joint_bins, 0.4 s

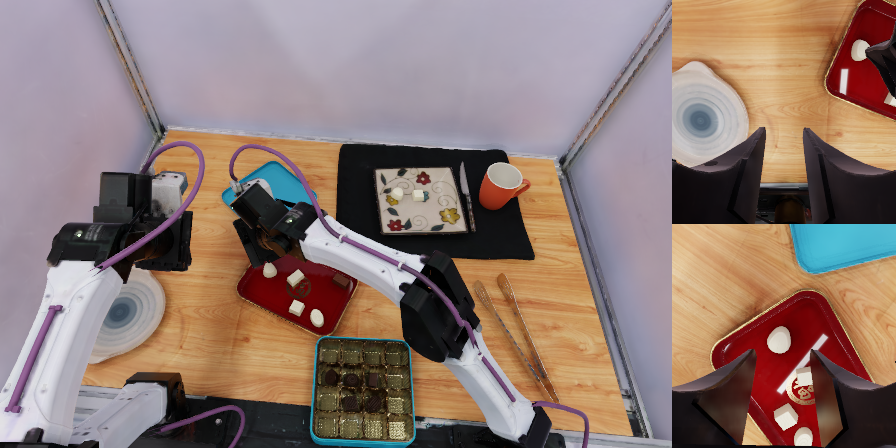R joints 58 138 125 -41 12 19, 328 181 89, 48 38 -79, 59 -80 -2, 51. L joints 4 58 58 -55 2 3, 239 316 193, 58 0 -81, 0 -100 0, 34. Camera -110 20 847, 56 2 -83, 8 -100 3

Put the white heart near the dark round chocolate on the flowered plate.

129 129 124 133 128 128 157 128 128 128 128 128 128 101
